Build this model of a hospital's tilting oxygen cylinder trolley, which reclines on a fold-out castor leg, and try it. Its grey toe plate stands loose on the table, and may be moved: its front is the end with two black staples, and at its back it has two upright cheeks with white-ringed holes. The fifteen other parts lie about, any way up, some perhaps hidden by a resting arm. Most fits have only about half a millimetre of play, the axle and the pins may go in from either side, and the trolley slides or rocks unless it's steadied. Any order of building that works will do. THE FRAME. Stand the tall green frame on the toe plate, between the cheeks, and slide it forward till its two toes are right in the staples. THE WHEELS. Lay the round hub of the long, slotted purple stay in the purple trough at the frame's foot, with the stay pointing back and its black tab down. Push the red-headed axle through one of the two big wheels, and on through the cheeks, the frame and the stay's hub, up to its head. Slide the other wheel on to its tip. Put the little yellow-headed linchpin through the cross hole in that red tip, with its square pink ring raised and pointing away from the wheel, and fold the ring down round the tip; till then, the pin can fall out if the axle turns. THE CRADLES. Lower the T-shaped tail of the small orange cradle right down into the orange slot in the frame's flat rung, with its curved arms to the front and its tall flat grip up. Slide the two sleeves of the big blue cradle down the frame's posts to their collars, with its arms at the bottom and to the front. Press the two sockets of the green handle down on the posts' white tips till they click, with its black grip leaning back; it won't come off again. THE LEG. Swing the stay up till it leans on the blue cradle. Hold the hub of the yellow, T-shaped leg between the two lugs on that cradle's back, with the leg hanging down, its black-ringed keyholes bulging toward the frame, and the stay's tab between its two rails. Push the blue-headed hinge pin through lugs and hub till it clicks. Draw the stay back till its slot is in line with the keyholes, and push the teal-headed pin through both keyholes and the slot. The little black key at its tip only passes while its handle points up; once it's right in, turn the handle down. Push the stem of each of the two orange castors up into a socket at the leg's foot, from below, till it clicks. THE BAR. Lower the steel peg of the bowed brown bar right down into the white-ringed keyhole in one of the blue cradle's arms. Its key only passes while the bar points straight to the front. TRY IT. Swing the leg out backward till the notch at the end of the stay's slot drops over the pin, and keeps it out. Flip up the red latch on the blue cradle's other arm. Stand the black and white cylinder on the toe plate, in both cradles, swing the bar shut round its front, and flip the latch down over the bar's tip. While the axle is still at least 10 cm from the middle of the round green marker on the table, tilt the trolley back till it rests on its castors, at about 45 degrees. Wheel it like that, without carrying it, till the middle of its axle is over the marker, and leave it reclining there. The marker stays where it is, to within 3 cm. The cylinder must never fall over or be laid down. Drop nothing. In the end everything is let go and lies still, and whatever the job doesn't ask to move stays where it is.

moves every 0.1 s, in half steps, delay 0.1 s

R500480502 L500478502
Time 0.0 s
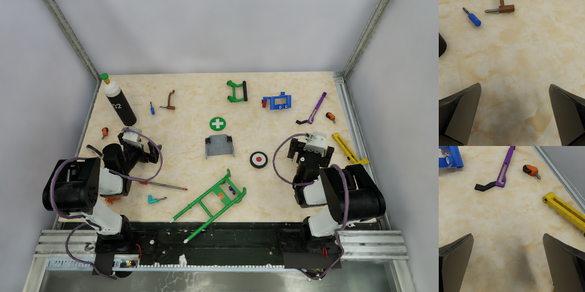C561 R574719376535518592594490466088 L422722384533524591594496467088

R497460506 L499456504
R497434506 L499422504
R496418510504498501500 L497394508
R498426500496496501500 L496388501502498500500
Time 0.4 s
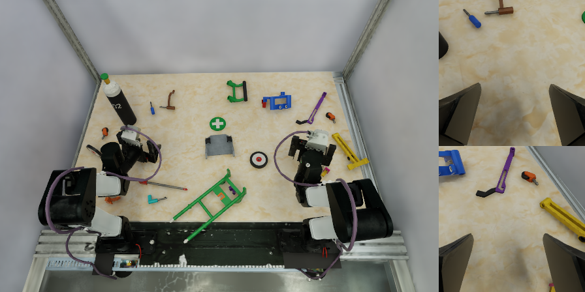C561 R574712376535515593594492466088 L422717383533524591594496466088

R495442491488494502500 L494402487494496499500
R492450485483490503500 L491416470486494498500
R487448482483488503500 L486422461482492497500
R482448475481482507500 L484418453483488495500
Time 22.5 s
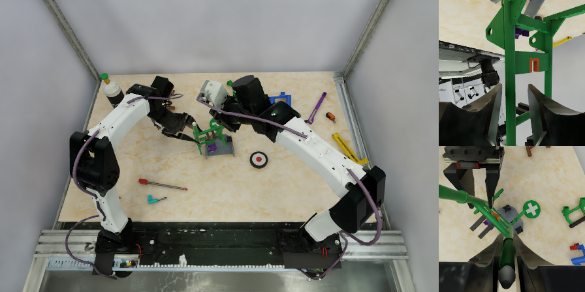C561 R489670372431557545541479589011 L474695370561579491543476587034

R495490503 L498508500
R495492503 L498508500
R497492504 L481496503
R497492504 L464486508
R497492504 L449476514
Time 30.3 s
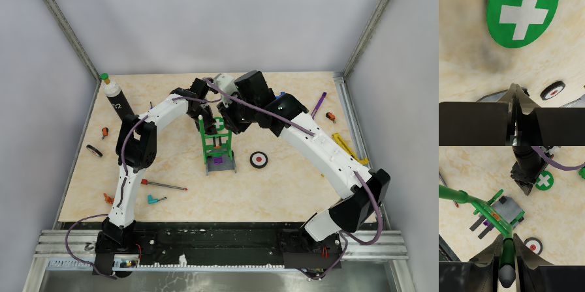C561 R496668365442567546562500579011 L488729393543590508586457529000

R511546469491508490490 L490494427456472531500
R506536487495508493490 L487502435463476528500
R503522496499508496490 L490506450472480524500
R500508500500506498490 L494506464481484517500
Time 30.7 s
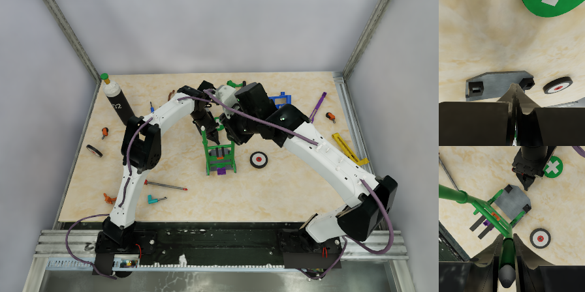C561 R498674359444571543563502578011 L488730384531595495587474542000

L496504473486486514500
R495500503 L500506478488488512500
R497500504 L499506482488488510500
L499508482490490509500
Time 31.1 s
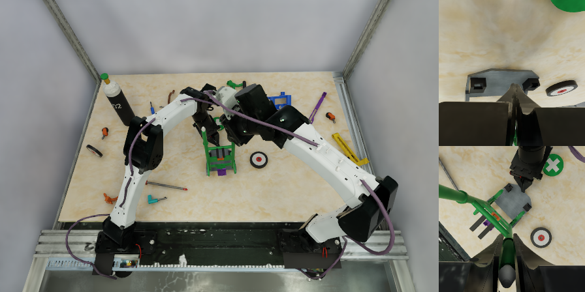C561 R498674359444571544563502577011 L488731381527596491586481547000

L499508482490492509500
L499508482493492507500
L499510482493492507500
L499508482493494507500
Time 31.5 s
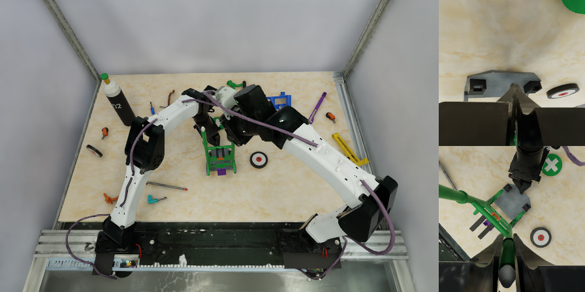C561 R498674359445571545564501576011 L488733380525596489586483549000

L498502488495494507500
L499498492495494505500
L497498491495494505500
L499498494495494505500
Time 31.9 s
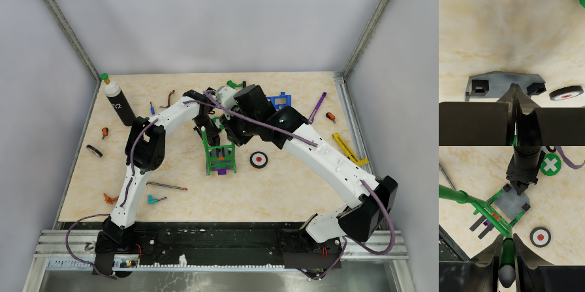C561 R498674359446571545565501576011 L488734379524596488586484549000

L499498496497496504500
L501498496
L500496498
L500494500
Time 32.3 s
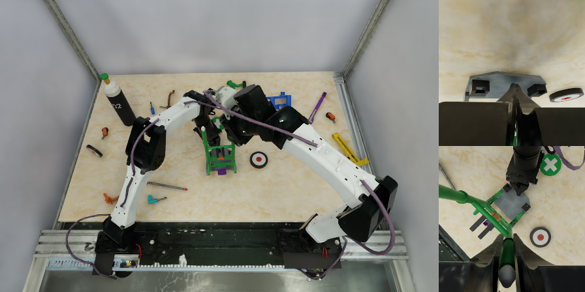C561 R498674359446571545565501576011 L488734379523596487585486551000

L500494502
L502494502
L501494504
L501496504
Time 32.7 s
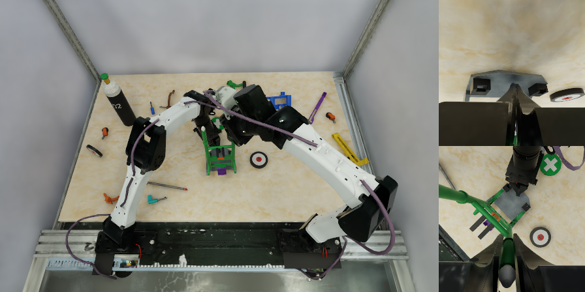C561 R498674359446571545565501576011 L488734378523597487585487551000

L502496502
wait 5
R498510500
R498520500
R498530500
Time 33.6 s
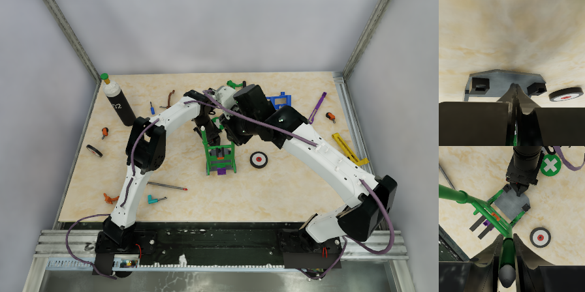C561 R497674360445570546565501576011 L488734379523597487585487551000

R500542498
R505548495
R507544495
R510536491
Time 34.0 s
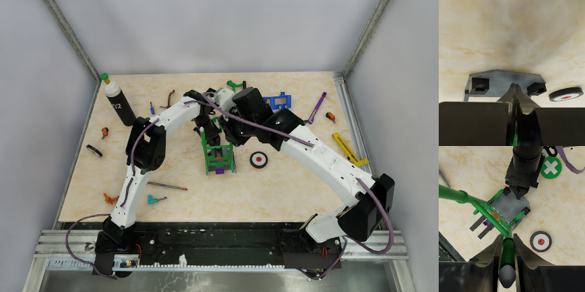C561 R496678361445569547565501576011 L488734379523597487585487551000

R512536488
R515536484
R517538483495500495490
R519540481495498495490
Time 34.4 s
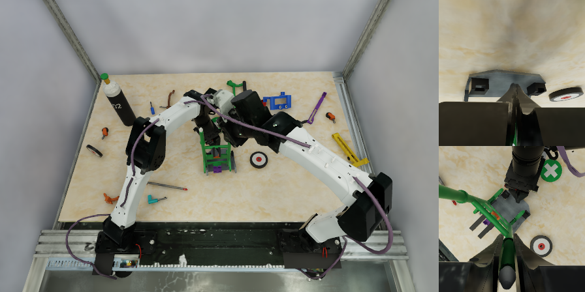C561 R495680362444568548565500576011 L488734379523597487585487551000

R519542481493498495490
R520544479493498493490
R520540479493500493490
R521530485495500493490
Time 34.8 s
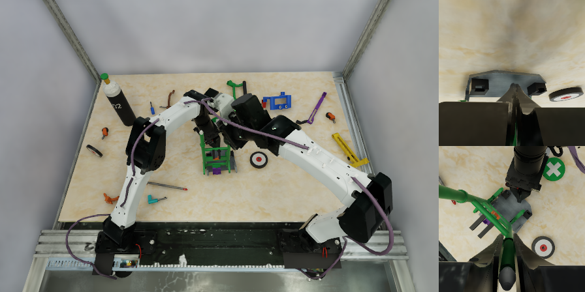C561 R495684361444569546564501577011 L488734379523597487585487551000

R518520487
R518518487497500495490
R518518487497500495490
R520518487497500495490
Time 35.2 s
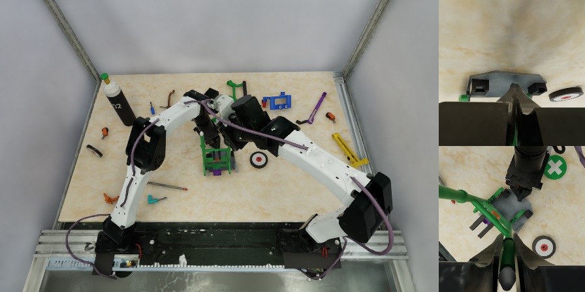C561 R495684361444568547564501576011 L488734379523597487585487551000

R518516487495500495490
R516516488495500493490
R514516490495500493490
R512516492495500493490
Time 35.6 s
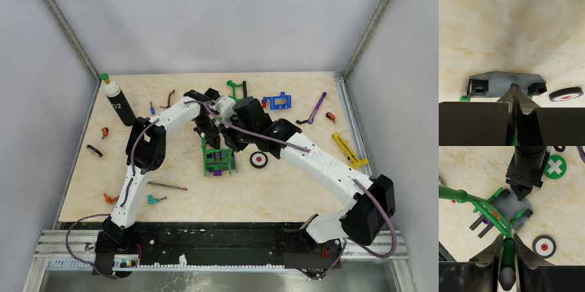C561 R496684361443568547564501576011 L488734379523597487585487551000

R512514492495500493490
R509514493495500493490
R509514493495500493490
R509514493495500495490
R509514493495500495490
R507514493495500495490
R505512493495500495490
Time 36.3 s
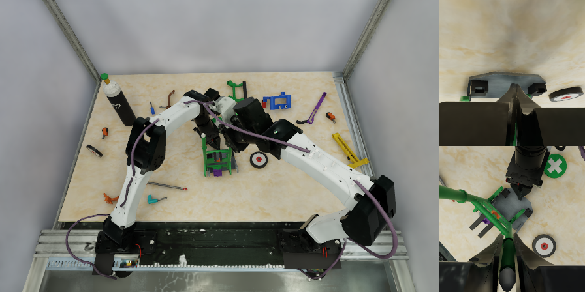C561 R496684360444568547564501577011 L488734379523597487585487551000

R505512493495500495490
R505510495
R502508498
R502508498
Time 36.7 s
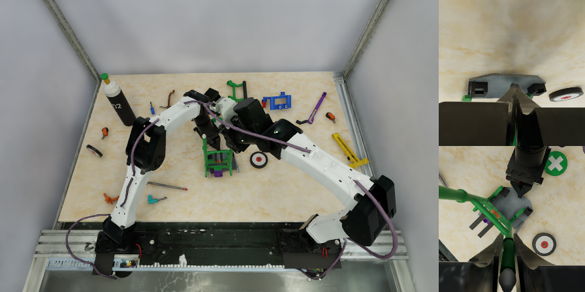C561 R497685360444569546564501577012 L488734379523597487585487551000

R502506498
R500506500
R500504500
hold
